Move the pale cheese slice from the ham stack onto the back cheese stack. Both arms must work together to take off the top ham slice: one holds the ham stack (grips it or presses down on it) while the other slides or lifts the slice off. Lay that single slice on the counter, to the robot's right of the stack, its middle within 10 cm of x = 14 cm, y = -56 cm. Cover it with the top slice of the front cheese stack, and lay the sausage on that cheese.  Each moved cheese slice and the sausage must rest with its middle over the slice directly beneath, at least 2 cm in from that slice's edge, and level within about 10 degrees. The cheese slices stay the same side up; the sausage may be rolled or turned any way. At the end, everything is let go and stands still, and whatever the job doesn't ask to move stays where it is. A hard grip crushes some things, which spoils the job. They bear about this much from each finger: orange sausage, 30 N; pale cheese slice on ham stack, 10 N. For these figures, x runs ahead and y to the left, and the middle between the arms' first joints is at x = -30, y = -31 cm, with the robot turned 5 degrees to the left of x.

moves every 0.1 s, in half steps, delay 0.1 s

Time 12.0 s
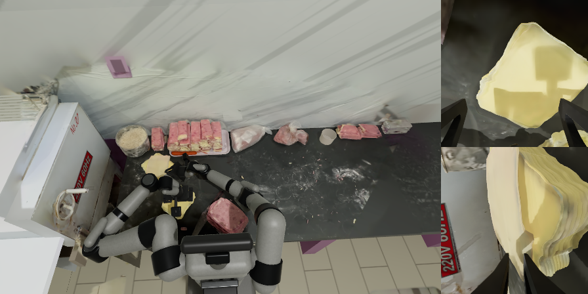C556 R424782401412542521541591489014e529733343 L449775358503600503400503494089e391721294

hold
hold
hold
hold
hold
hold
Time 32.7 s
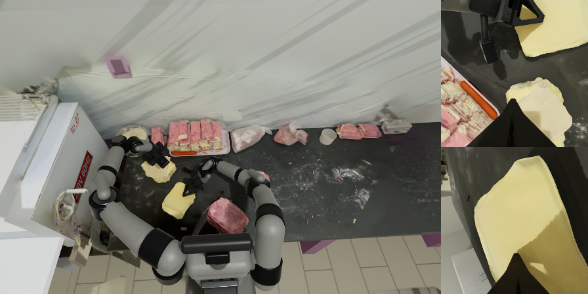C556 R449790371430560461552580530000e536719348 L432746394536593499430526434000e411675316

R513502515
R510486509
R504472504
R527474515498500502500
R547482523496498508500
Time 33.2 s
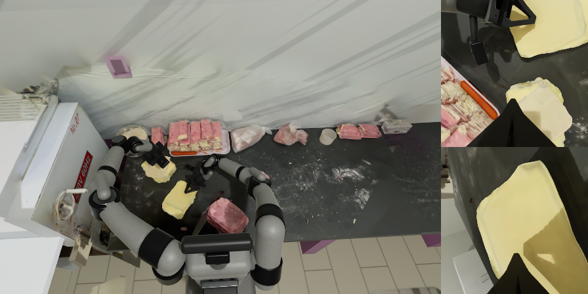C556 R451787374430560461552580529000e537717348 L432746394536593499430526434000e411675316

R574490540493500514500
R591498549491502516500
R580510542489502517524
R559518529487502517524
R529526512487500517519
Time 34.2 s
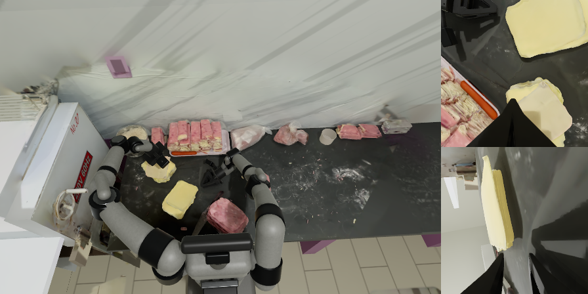C556 R472791384419537455533593517023e535718349 L432746394536593499430526434000e411675316

hold
R502504502
hold
hold
hold
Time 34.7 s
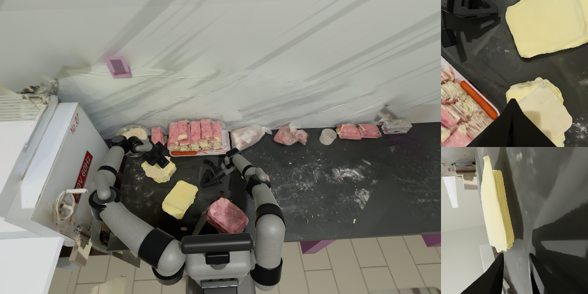C556 R472791384419537455532593518023e536718349 L432746394536593499430526434000e411675316

hold
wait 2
R488500495
R479500489
R471500482
R473502481
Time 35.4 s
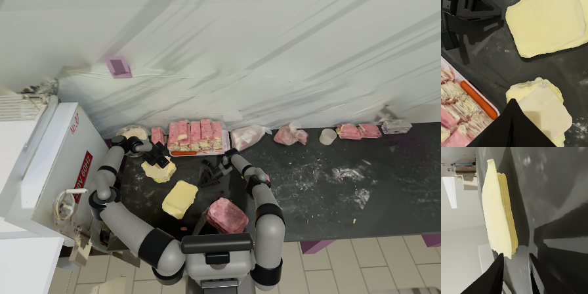C556 R469791384419538455532593520023e536718349 L432746394536593499430526434000e411675316

R477506479
R479506479
R489504485496500500477
R498504492496500500477
R502502494496500500490
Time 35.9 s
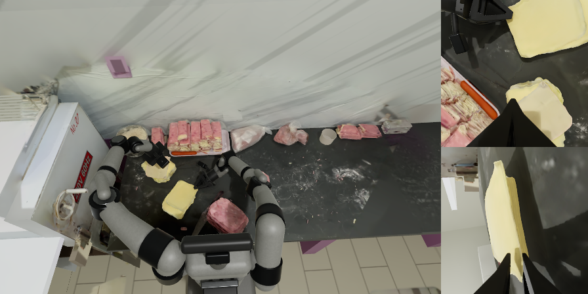C556 R463790380419537455532593520008e537720348 L432746394536593499430526434000e411675316

R502502494
R502502494
R502504494
R500502496
hold
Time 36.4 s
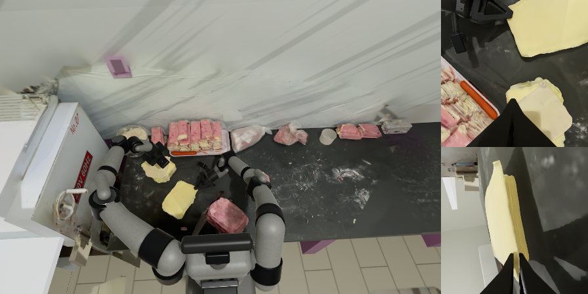C556 R463790380419537455532593520005e537720348 L432746394536593499430526434000e411675316

R502486498498500502496
R502472500496500504496
R502458502496500506496
R502450504498500508497
R502450506498500508497
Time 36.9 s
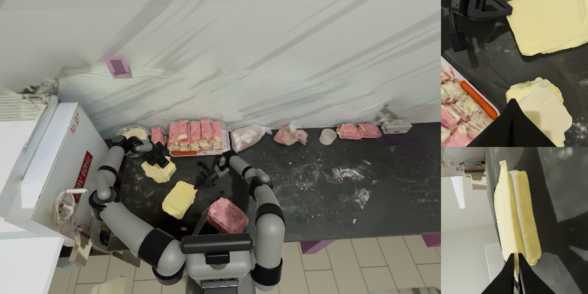C556 R463786379418532453528595516003e538720348 L432746394536593499430526434000e411675316

R504460506498500506498
R504476506
R500484504
R500490504
R500492504
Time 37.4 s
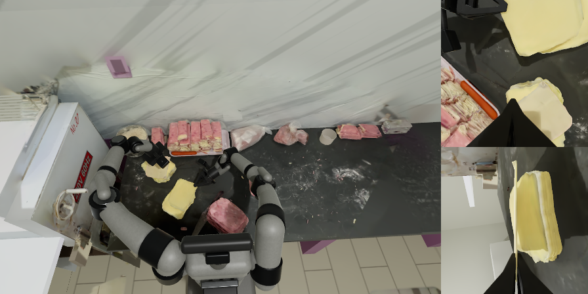C556 R463780379417529453525596514001e541718348 L432746394536593499430526434000e411675316

R500492504
R500492504
R500494502
R500496502
hold
hold
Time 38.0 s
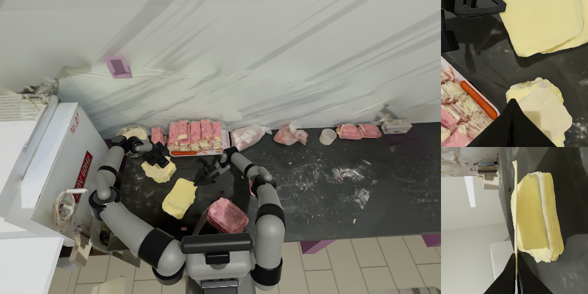C556 R464779380417529453525596514001e541717348 L432746394536593499430526434000e411675316

hold
hold
R512486507
R525472513
R562468531502514500500
R590474545502528498500
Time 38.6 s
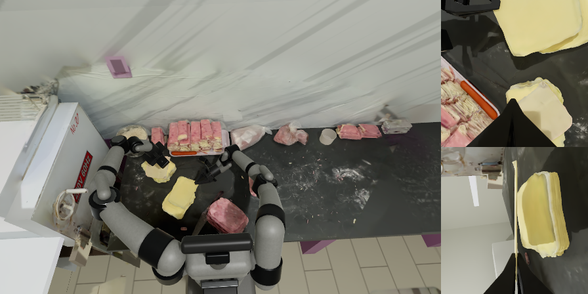C556 R466775381416527453523596514001e544715348 L432746394536593499430526434000e411675316

R621494555500538494500
R629502557500542496500
R630504543502540496499
R627504531502536496499
R629514513500532494500
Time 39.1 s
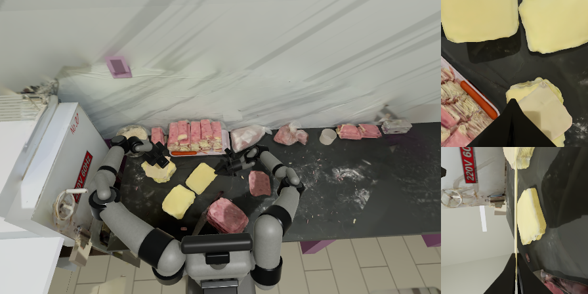C556 R493769392406527481526596506001e567711341 L432746394536593499430526434000e411675316

R634516507500530494500
R632518495498526494500
R629514491498524494500
R625512485500522496500
R625512483500520496500
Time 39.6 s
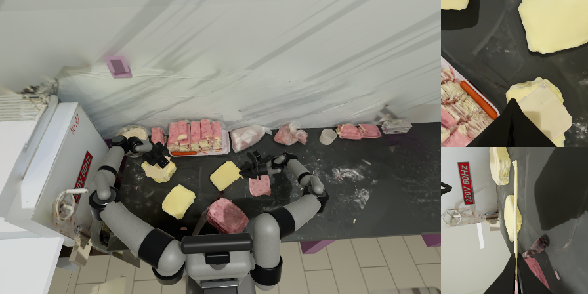C556 R524771393405531502531595499001e584705329 L432746394536593499430526434000e411675316

R627516479500520494500
R627518479500520494500
R627518479500518494500e532496460
R621518481498518494500e526500465
R603518482498516494499
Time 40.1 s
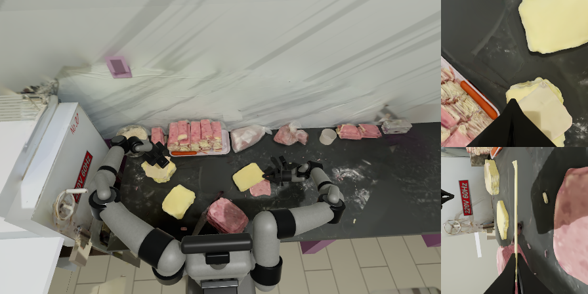C556 R554773389407533517533594496001e593701320 L432746394536593499430526434000e411675316

R579522480496512496499
R540520492498508498500
R516524499
R504530498
R500530500
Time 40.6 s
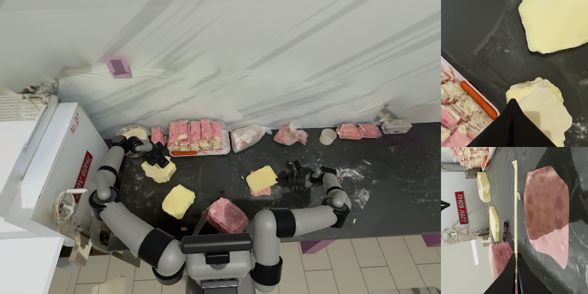C556 R568777386410536523535593491001e595701317 L432746394536593499430526434000e411675316

R498520500502500500514
R500510500502500500511
R500504502502500500509
R500504502
R500504502
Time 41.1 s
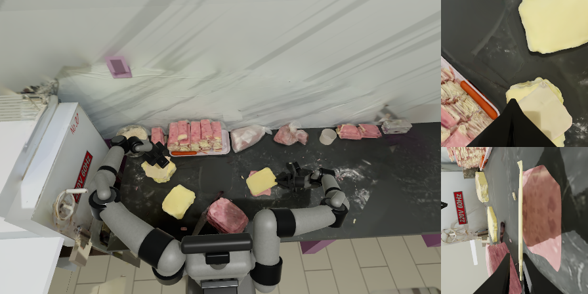C556 R568779385410536523535593491011e594703317 L432746394536593499430526434000e411675316

R502504500
R500504500
hold
R502512500498500496500
R504524500498500492500
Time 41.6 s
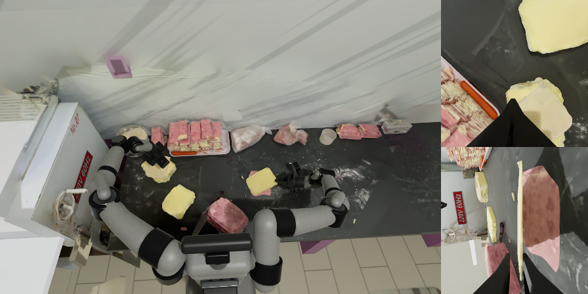C556 R568780386410536523535593491011e594703317 L432746394536593499430526434000e411675316

R504534498497500488500
R506538496497500486500
R506536498497500488500
R506538496495500488500
R504538494495500486500
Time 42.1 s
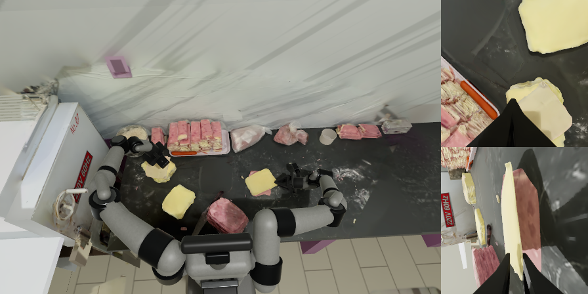C556 R569787386413543523542590490011e594705318 L432746394536593499430526434000e411675316

R504534496497500488500
R516520493496500492500
R527510491
R537502490
R537498490
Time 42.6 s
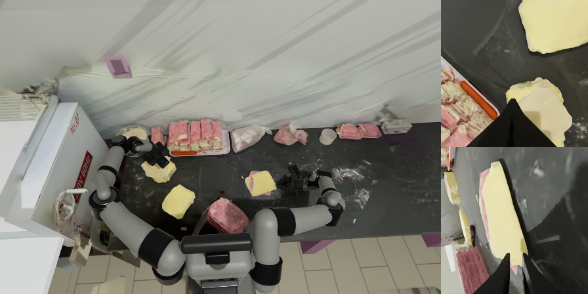C556 R572792385416550522549587489011e593707319 L432746394536593499430526434000e411675316

R535500486
R533500486
R519500491
R508500494
R500500496
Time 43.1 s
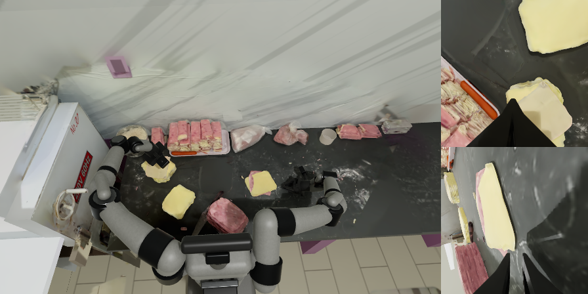C556 R579792384416550522549586489011e593707320 L432746394536593499430526434000e411675316

R500500496
R500500496
R500500496
hold
hold
hold
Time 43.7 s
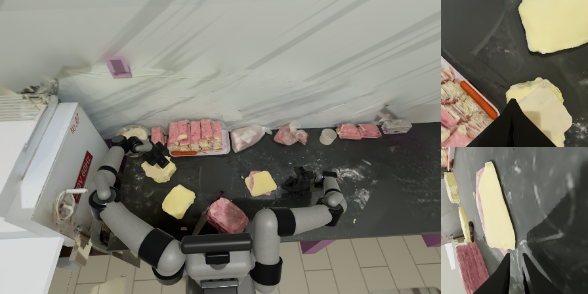C556 R579792383416550522549586488011e593707319 L432746394536593499430526434000e411675316

R512486495 L501512512504490500500
R523472491 L503522522510480501500
R541450484500504498500 L504542536520466503500
R555430481502506496500 L501548550528454504500
R562420471500518494500 L503550556530450504500
R562420463499526490500 L503550556530450504500
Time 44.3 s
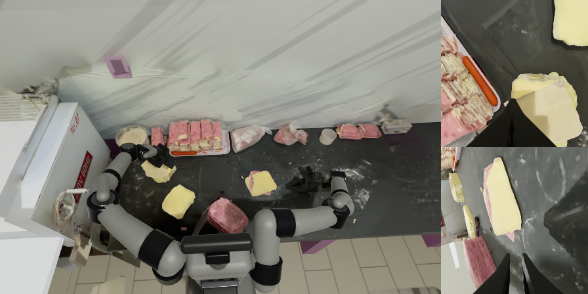C556 R586782379417550525548586486011e596701315 L434756403531592522450536421000e410675314

R556442463497524486500 L505552556530450504500
R548454473499520488500 L511556557530450502500
R523476489500510494500 L519562551528452500500e506550536
R504492498 L517568547526452499500e510564545
R498498504 L514558535518462499500
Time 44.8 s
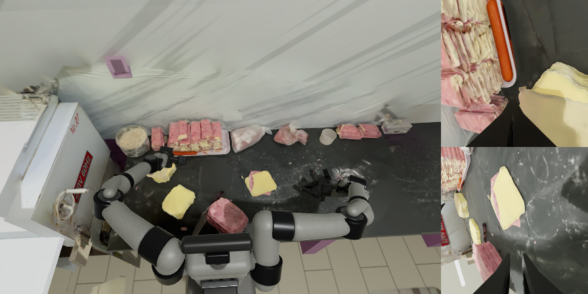C556 R597771372425556536550583475011e599688304 L433769418509582557487558419000e411680318

R498498504 L515544525514474499500
R498498504 L507518516508486498500
R498498504 L502506506
hold
L496498502
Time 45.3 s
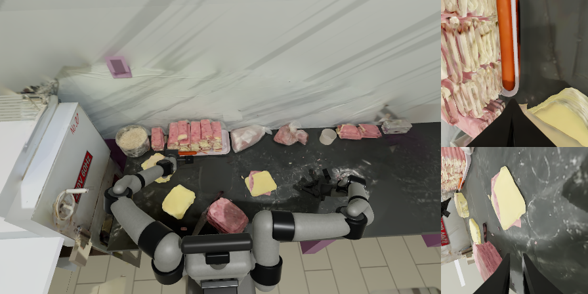C556 R597771372425556536550583476011e599688304 L436776422501577564499564423000e413688324

L496498502
hold
hold
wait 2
L487510513
L477518525496498500500
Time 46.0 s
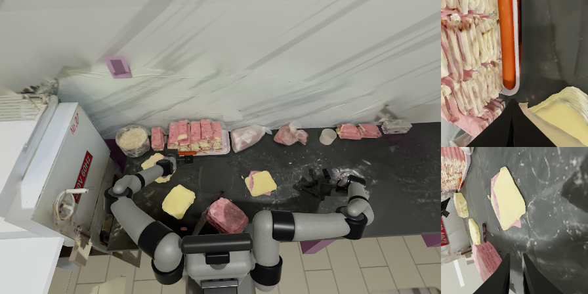C556 R597771372425556536551583476011e599688304 L435776423500577564500564423000e414689324

L466532536492498502500
L470542540490500499500
L472544541492500500500
L472544535492500500500
L489538521494502500500
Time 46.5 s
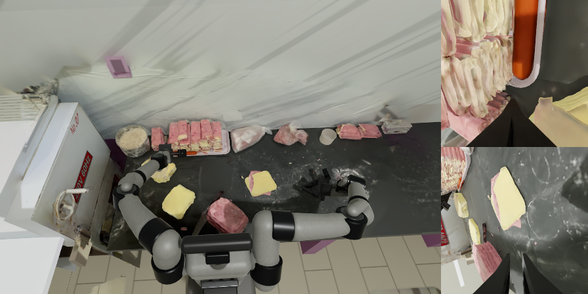C556 R597771372425556536551583476011e599688304 L424782433497579561503561421000e417695330

L503530512
L512528507
L514526507
L508526504
L508524504
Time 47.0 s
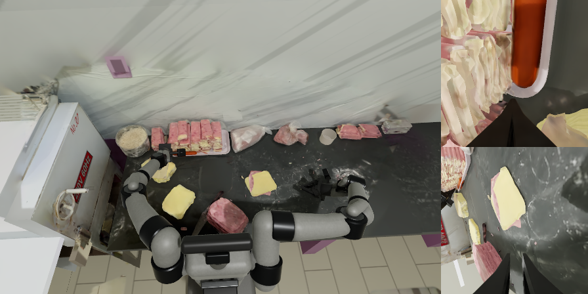C556 R597771372425556536551583476011e599688304 L423787437497580560503560420000e421701333

L516518503
L524512499
L530508500
L532508498
L542508498
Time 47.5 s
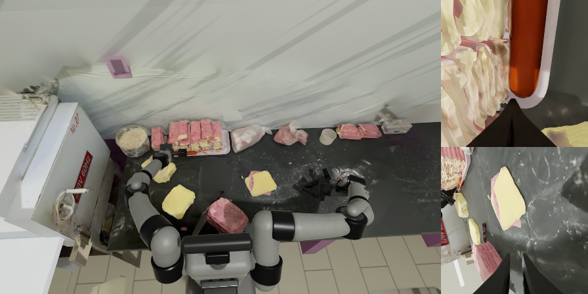C556 R597771372425556536551583476011e599688304 L424789438496580560504560420000e423703334

L546508498
L546508496
L544510496
L544508496
L550506497
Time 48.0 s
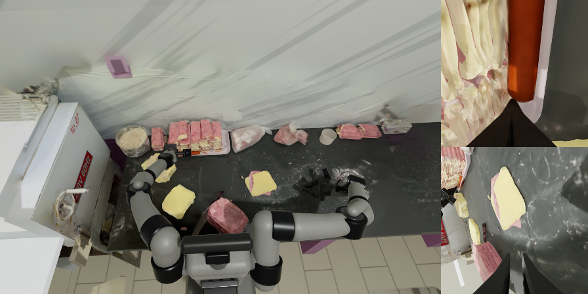C556 R597771372425556536551583476011e599688304 L429790438495580560504560420000e424703335

L546506496498506498500
L540506498498506496500e500508500
L531488486498506496500e482492491
L520474471498506498500
L541468476492502506528
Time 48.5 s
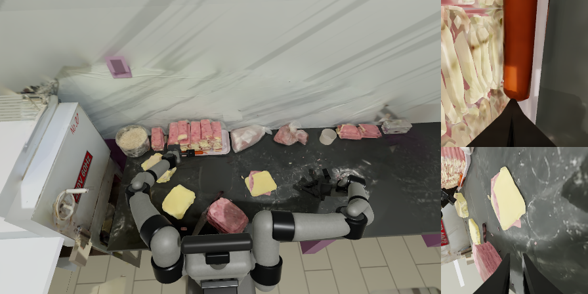C556 R597771372425556536551583476011e599688304 L436789436498581559503559419000e424703335

L559460491487498513528
L604466502483502513521
L638472505481506511500
L618484504483504511500
L588490507487502511500
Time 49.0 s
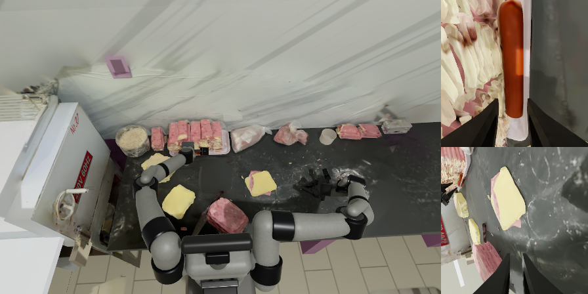C556 R597771372425556536551583476011e599688304 L452783433490587548500549413027e431697338

L541504514494502508500e541518516
L517516521e523526511
L497520510
L496516500
hold
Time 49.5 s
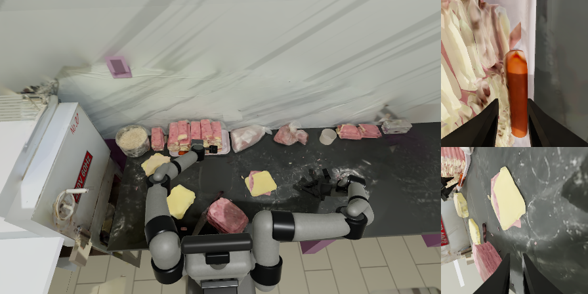C556 R597771372425556536551583476011e599688304 L463785436486589543498543410027e441700342

L500498504
L502496504
L500498504
L502498502
hold
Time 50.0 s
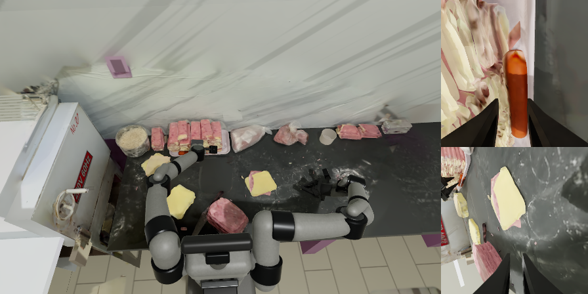C556 R597771372425556536551583476011e599688304 L463785436486589543497543410027e442701342

hold
L500508504
L500516508
L500522506
L500522502
L502518502
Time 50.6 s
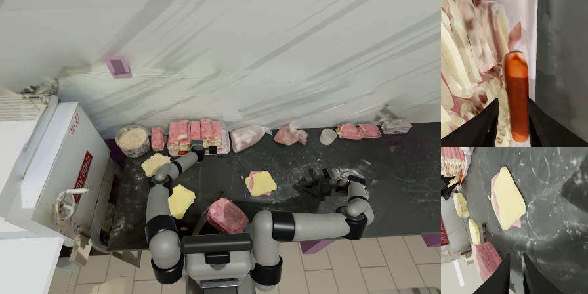C556 R597771372425556536551583476011e599688304 L462787437485589543497543410027e443702343

L502518502
L502516500
L502512498
L502510496
L502510494
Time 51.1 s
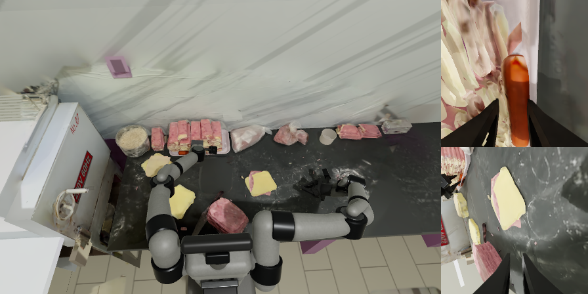C556 R597771372425556536551583476011e599688304 L462788438485588544497544410027e444704343

L502508494
L502508494
L500508496
L500508496
L502508494
L502506496
L500504496
L500504496
L500504498
L500504498
L500504498
L502504498
L502504498
L502504498
L502504498
L502504498
L502508500
L502514506
L502518508
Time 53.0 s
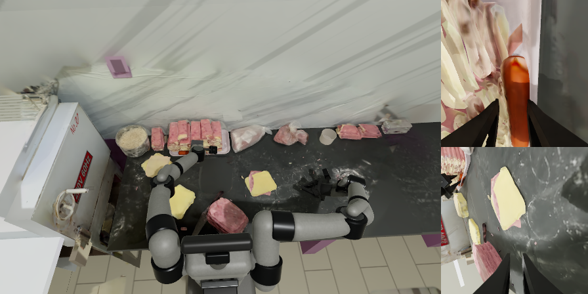C556 R597771372425556536551583476011e599688304 L462789439486588544497545410027e444704343

L500518508
L498512504
L498508502
L498508500500500500494
L498506498500500500494
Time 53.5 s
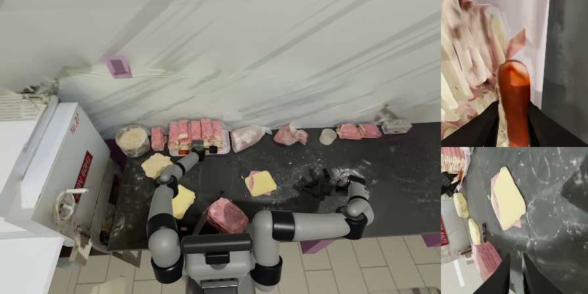C556 R597771372425556536551583476011e599688304 L463791440486589544498544410025e447706344

L498506498500500500489
L498504498498500502489
L498504498498500502489
L498504498500500502494
L498504498500500500494
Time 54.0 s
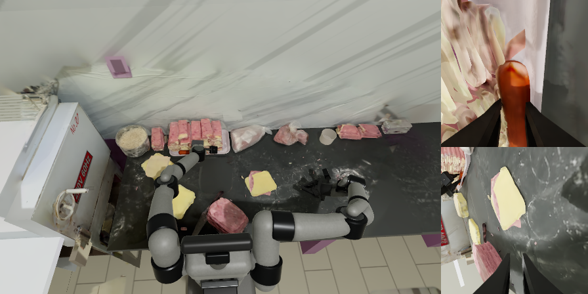C556 R597771372425556536551583476011e599688304 L463791440486589544498544410022e447706344

L498504498500502500494
L496504498498500502505
L498504498
L498504498
L498504498
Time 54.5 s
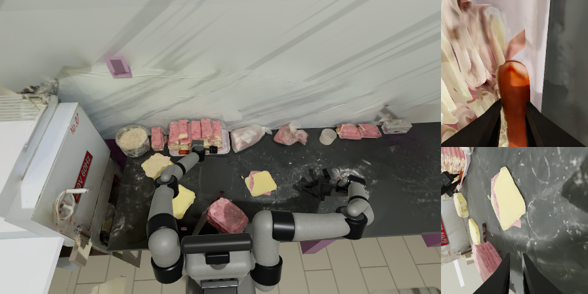C556 R597771372425556536551583476011e599688304 L463791440486589544498544410022e447706344

hold
L498504498
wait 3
L498504498
hold
L498504498
L498496498
L498488498
L498482496
L498474496
L500464496
L500458494
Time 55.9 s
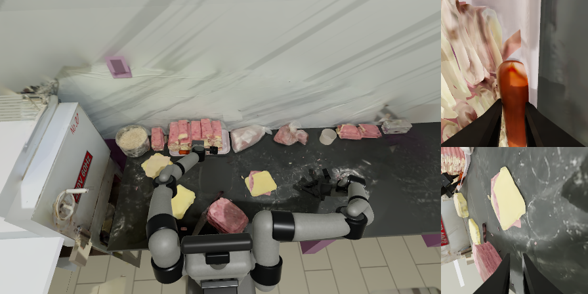C556 R597771372425556536551583476011e599688304 L463790439486589543497543410021e446705343

L501446488
L501434486
L499434488
L496436492504500502491
L492456498504498502494
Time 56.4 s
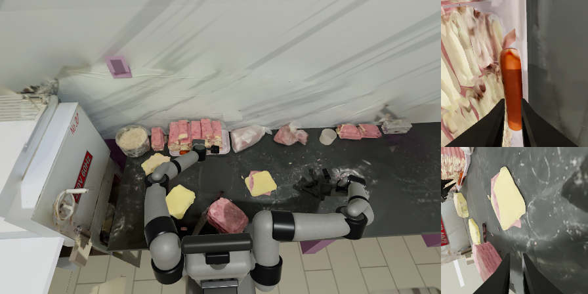C556 R597771372425556536551583476011e599688304 L465781434487590542496542409013e440698342

L492472506504498500494
L500500500500500500495
L500500500
L502496502
L502488504
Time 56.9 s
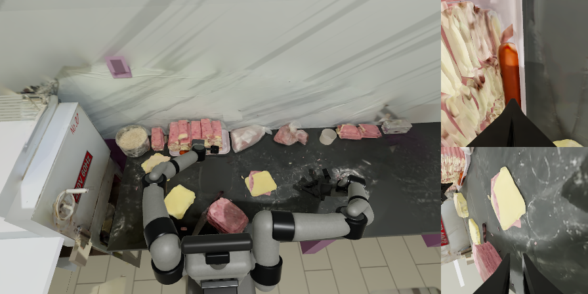C556 R597771372425556536551583476011e599688304 L465780432486590542497542409000e439696341

L502486506
L500486508502500500504
L498486508
L499492512504498494528
L499498516505496488528
L497502518505496484520
L489514513501494484500
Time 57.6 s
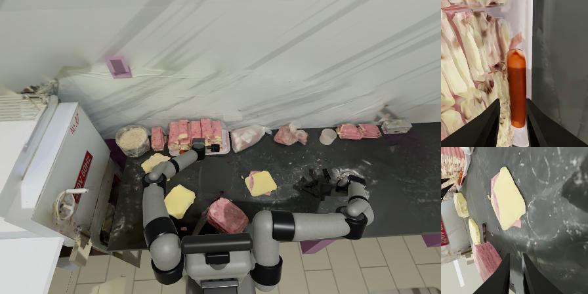C556 R597771372425556536551583476011e599688304 L467779434491589544499544410026e439697341

L489520515501496488500
L493520518502498492500
L497524514
L505522512
L508520508
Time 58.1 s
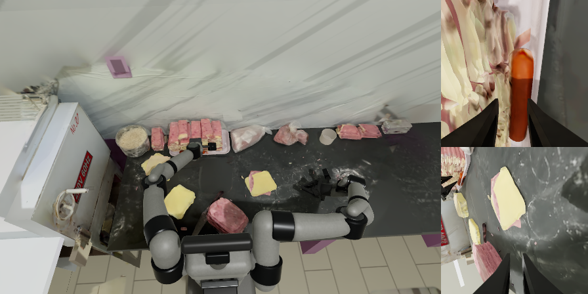C556 R597771372425556536551583476011e599688304 L464784437496590544505544410028e438701342

L504518506
L502516504
L502514504
L502508504
L502502504
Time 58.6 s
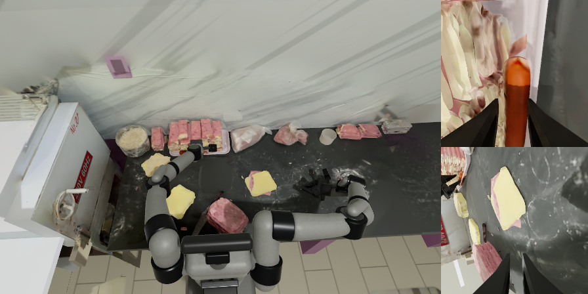C556 R597771372425556536551583476011e599688304 L465788438497590544505544410028e440704342

L500498504
L502498504
L502498504
hold
hold
hold
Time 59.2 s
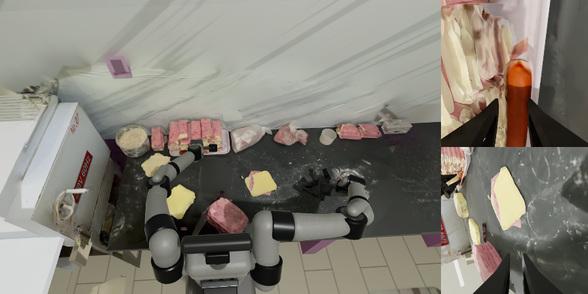C556 R597771372425556536551583476011e599688304 L465788439497590544505544410028e441704342

L498488498
L500478496
L496476496500500504500
L488476499501498510500
L486482497501500514500
L490486497501502516500
